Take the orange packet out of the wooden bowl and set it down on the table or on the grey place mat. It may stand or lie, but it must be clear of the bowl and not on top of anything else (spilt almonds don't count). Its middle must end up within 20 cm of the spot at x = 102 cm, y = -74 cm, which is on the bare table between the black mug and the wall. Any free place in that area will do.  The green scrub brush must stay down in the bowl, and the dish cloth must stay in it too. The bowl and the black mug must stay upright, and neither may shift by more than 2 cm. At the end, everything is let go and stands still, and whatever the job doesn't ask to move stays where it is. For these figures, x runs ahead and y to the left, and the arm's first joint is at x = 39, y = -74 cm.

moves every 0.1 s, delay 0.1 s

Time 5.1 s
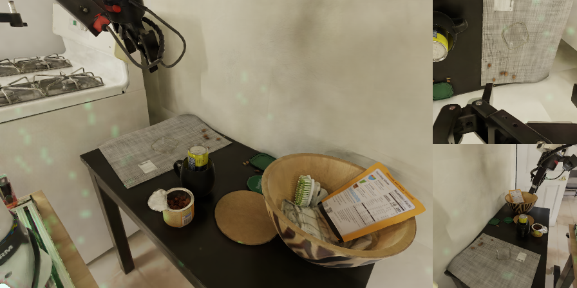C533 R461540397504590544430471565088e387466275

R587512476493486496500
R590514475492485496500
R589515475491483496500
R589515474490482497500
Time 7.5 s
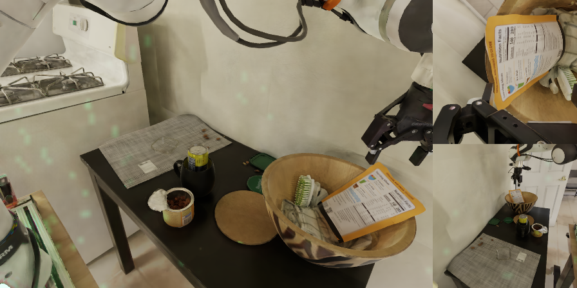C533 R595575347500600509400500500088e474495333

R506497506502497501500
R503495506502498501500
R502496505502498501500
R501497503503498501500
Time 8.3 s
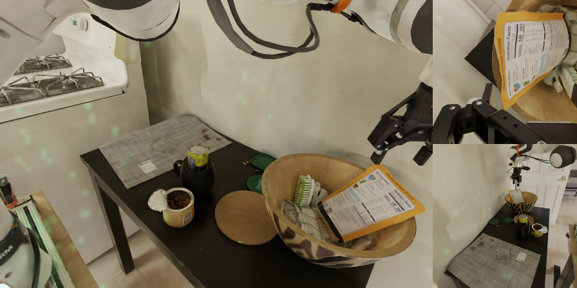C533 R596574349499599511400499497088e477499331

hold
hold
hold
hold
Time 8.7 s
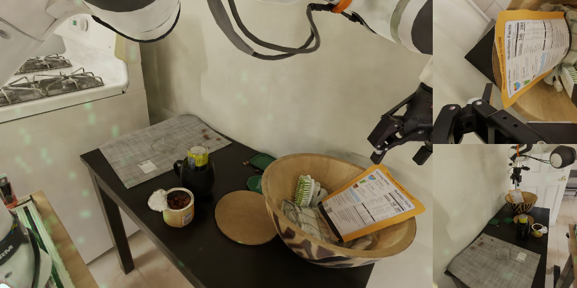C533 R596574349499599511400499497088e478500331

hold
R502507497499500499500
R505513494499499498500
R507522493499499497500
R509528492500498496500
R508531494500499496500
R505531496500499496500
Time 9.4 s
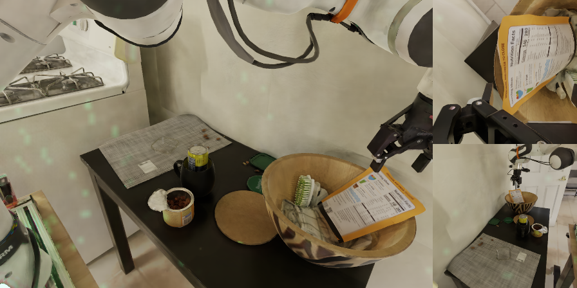C533 R598579348499599510400500495088e478501332

R503527498501500497500
R502523499501500497500
R502518499
R502516499
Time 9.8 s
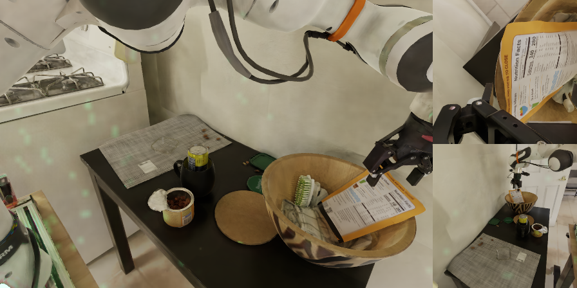C533 R598587347500599510400500494088e479503332

R502515499
R502515499
R502511499
R502507499
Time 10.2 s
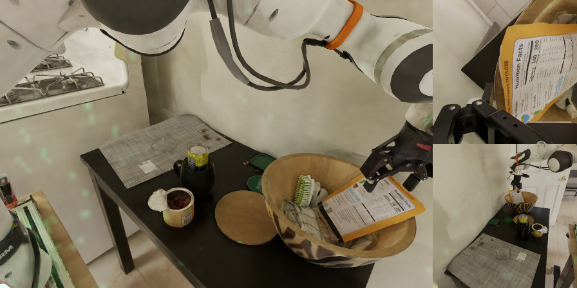C533 R598592347500599510400501494088e480504332

R496500499500501500500
R491495499500501501500
R487491498500501504500
R483488498500501506500
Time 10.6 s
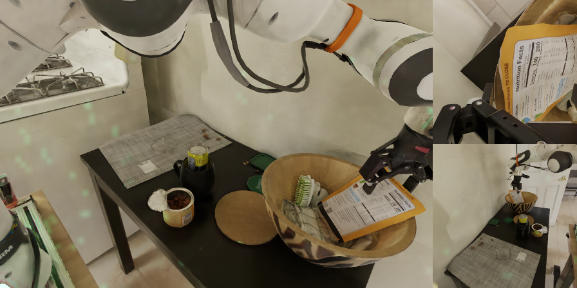C533 R598592347500599510400501494088e480505332

R480485498500501507500
R480483497500501508500
R485486497499501506460
R490489497499501504460
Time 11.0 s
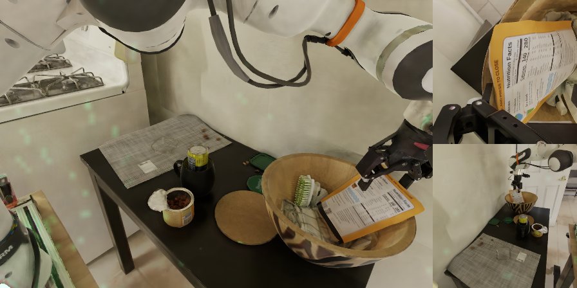C533 R594590347494599511400495493087e479503332

R493493497498501502460
R494495497498501502460
R494495497498502502460
R494495497498502502460
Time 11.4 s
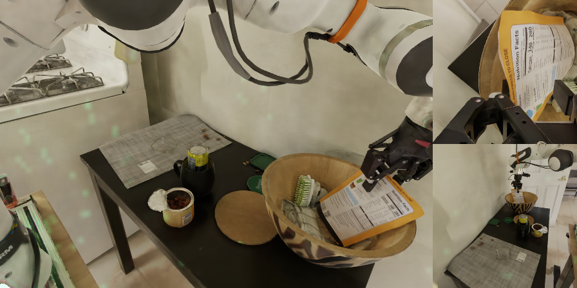C533 R593589347493599512400494493044e479503332

R495495497498501502460
R496496498499501501467
R498497499499501500477
R499499499500501500487
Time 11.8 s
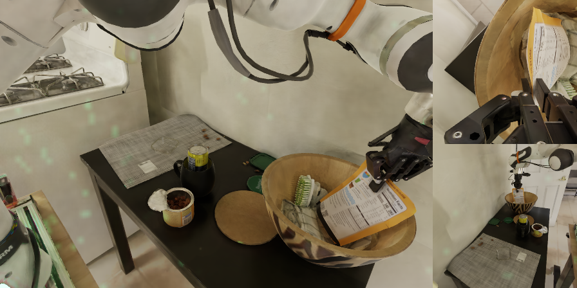C533 R592588347492599510400492494009e479502332

hold
hold
hold
hold
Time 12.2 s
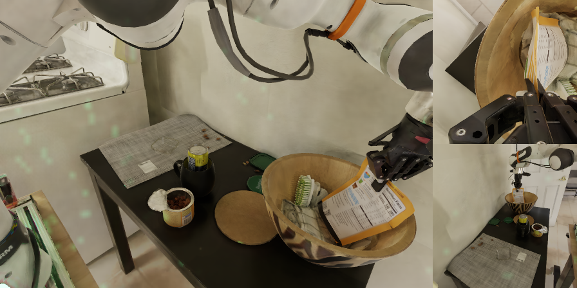C533 R592588346492599510400492495004e479502331

hold
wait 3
R499500500
R498500500
R498500500
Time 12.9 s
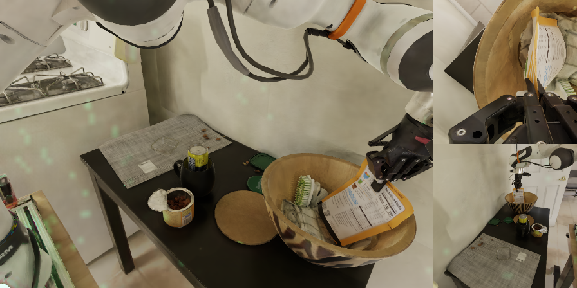C533 R592588346491599511400492495004e479502331

R498500500
R498500500
hold
hold
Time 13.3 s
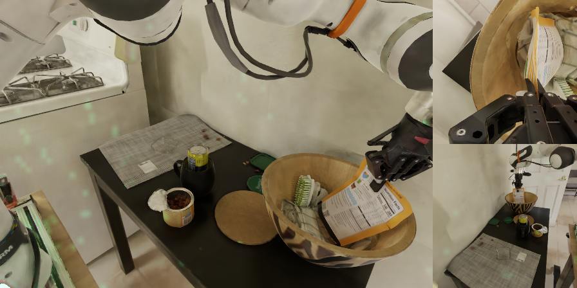C533 R591587346491599511400491496004e478501331

hold
R502502501
R502502501
R502502500
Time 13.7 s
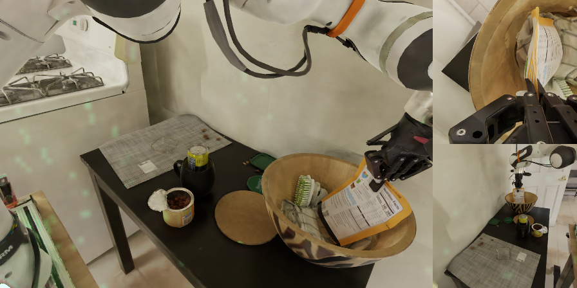C533 R591587346491599511400492496004e478500331

hold
hold
hold
hold
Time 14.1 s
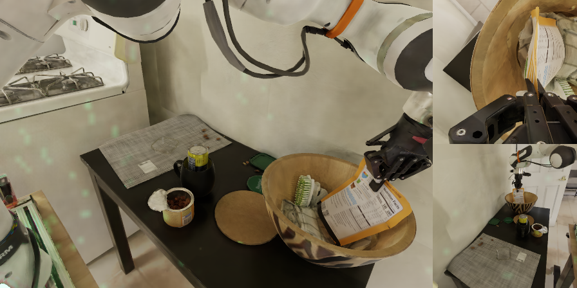C533 R591588346492599511400492495004e478500332

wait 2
R496494498
R493488498
R488477499
R485466499500500498496
R482451500
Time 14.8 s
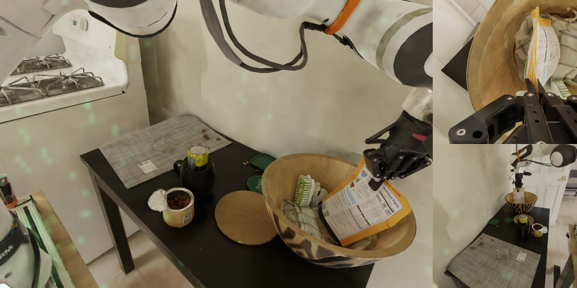C533 R589585346492599510400492495004e476497332

R481441501501500496496
R483433501501500496496
R485430501501500496496
R488436501501501497496
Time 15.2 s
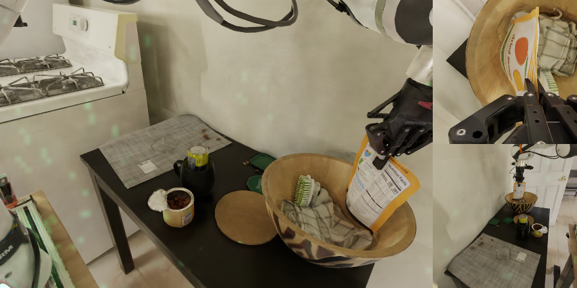C533 R586567346497599510400498493004e468486331

R490443501
R492456500
R495467500
R498479501
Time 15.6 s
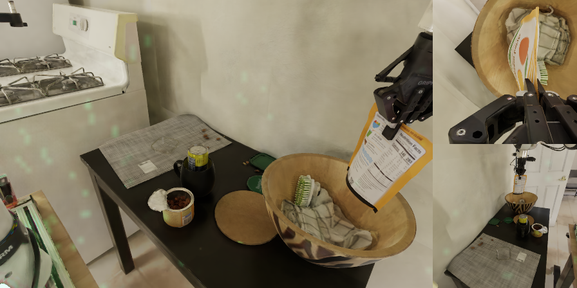C533 R583553345499599512400500493004e464480329

R500486501
R501490501
R502491501
R502491502
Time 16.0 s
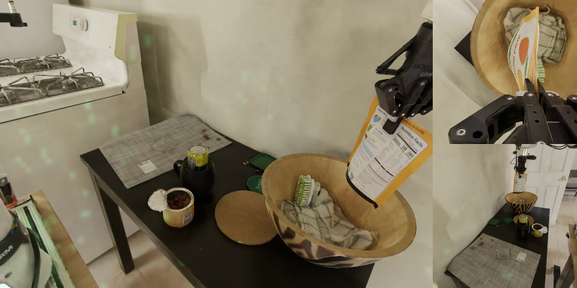C533 R583551345499599512400500493004e463479329

R502491502
R504492502
R505494501
R506497500
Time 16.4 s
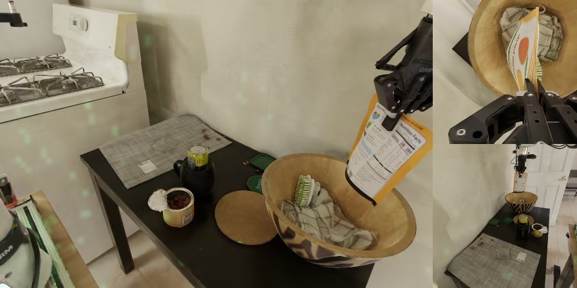C533 R582549346498599511400498495004e463480329

R505500499
R504501499
R502501500
hold
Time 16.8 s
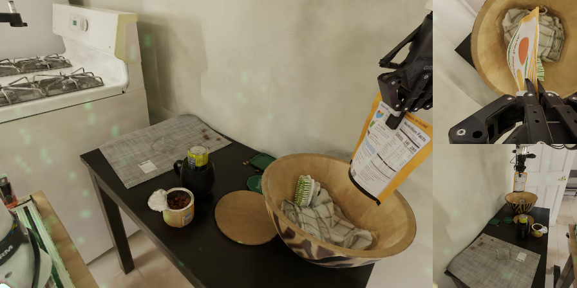C533 R583549345498599510400498495004e464481329

hold
R499499502
R499499502
hold
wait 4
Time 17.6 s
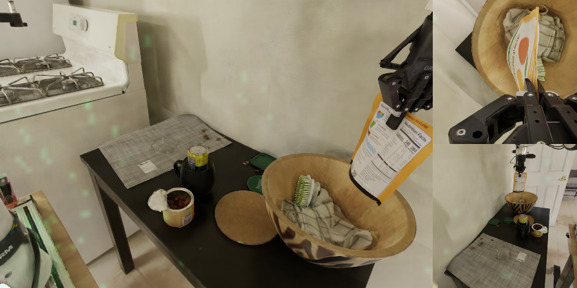C533 R584549346498599510400499495004e464481329

R494499506
R488499513
R478499524500500499496
R468499533
R456499546497500498496
R448500554497500498496
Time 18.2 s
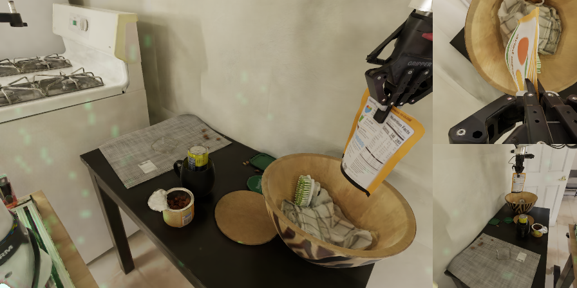C533 R579549353497599510400498494004e461479330

R441503561497500498496
R437505562497500498496
R436509561496501497496
R436511559496501497496
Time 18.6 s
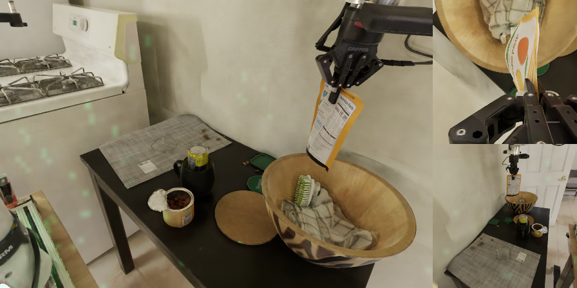C533 R562548376497600505400497494004e450472335

R436515559496501497496
R438517558497501497496
R440522556497501497496
R443526555497500497496
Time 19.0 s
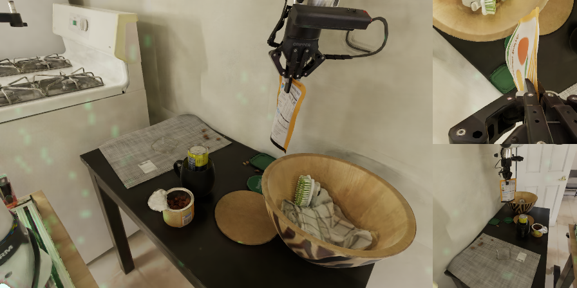C533 R543552396497600501400497494004e442468337

R446533553497500497496
R448538552498501497496
R454549547498501497496
R459558544499501497496
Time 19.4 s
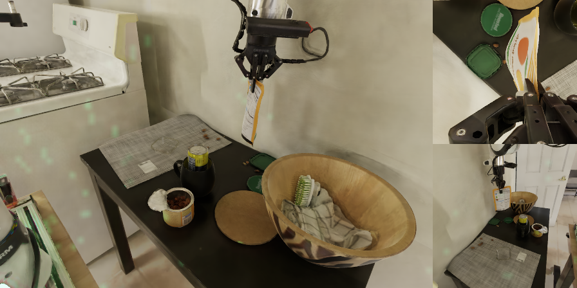C533 R528560413497600498400497494004e438468341

R471567533499501497496
R480572525499501497496
R490568514500501497496
R496562507500501497496
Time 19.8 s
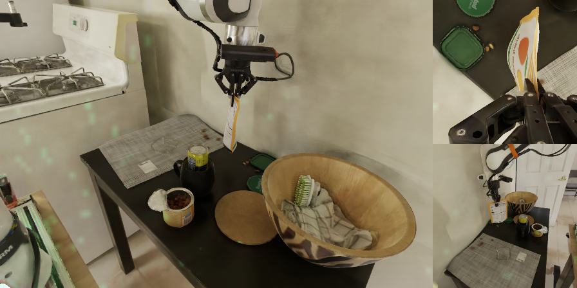C533 R516580425497600496400497494004e437472348

R499548503
R500537501
R500526501502501498496
R500520501503501498496
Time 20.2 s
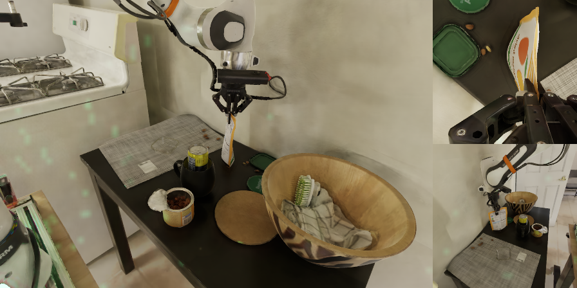C533 R516593425499600495400498494004e439476353

R500513500503501499496
R499509500
R499506500
R500506500
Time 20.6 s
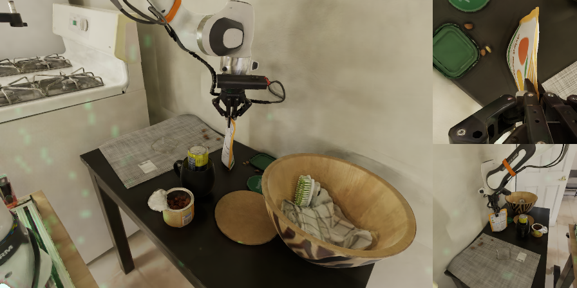C533 R516595426499600495400498494004e440476354

R500506500
R500506500
R499506499
R499505498
R498505498
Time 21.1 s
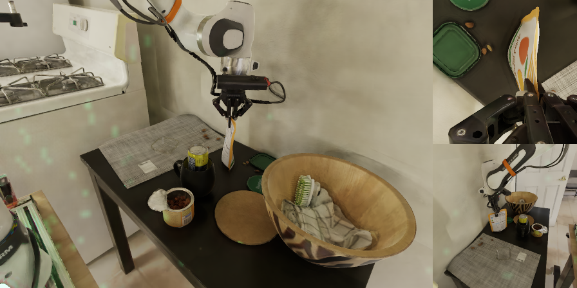C533 R517595426499600496400499495004e440476354

R497505498
R497502498501500500540
R497499498501500500540
R497499498500499500540
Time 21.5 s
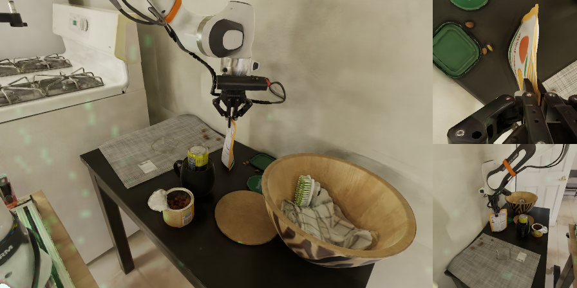C533 R517595426499600497400499495012e440476353

R498497498500499499540
R498491499500499499540
R498486499500499499540
R498472498500499500540
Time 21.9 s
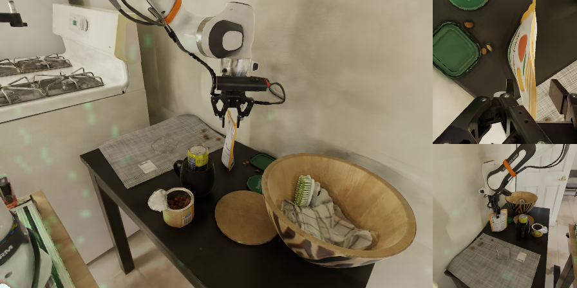C533 R517595426499600497400499495055e440476353

R498460498500499500533
R497447496499499500523
R496438494498499501513
R497438493497499500500
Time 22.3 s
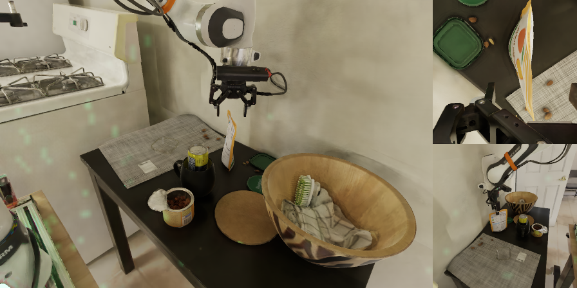C533 R517586427500600500400500495086e438473350

R499442492496499500500
R500457491496499499500
R501470491495500499500
R501483491495500499500
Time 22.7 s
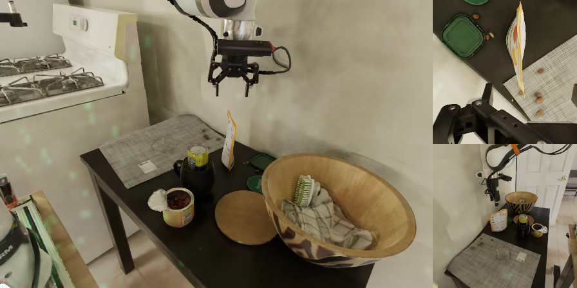C533 R516571428499600502400499494088e435469345

R501491492495500500500
R502494492495500500500
R502494493495500499500
R502494493495500499500
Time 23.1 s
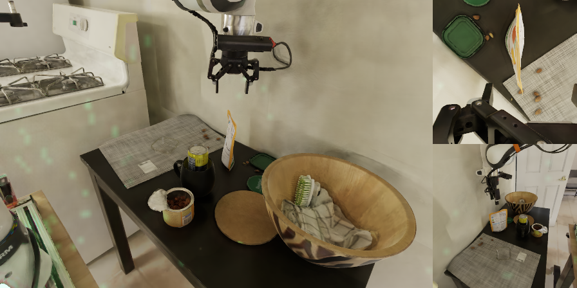C533 R516569427499600501400499494088e435468344

R503494493495500499500
R502495495496501499500
R502496498
hold
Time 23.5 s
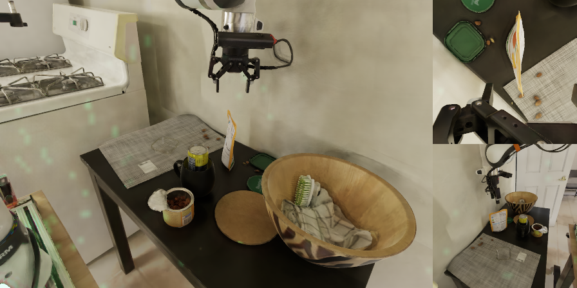C533 R516567426500600498400500494088e435468345

hold
R500502500
R501503500
R501502500
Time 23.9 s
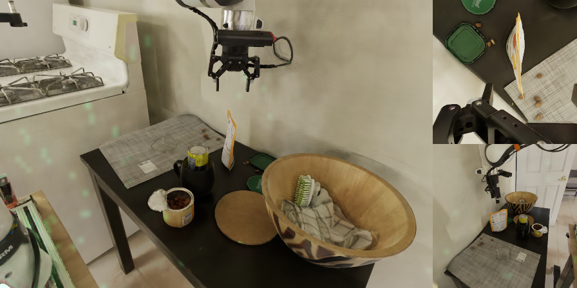C533 R516567426500600497400500495088e435468345

hold
hold
hold
hold
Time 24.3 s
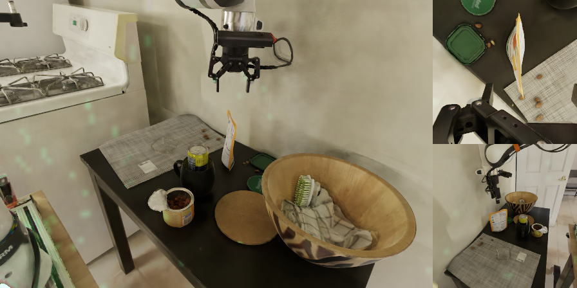C533 R516568425500600496400500495088e435469345

hold
hold
hold
hold
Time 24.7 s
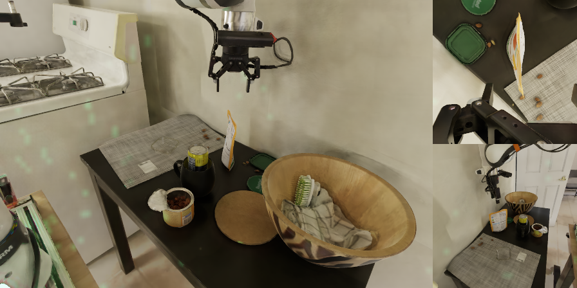C533 R516567425500600497400500495088e435469345

hold
hold
hold
hold
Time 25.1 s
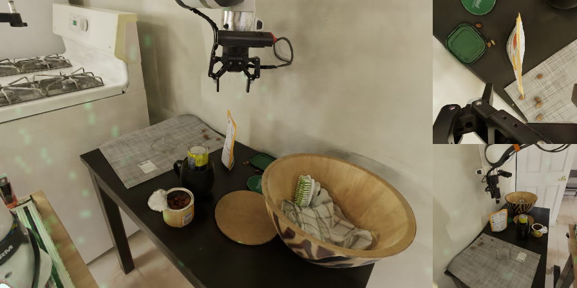C533 R516567425500600497400500495088e435469345

hold
hold
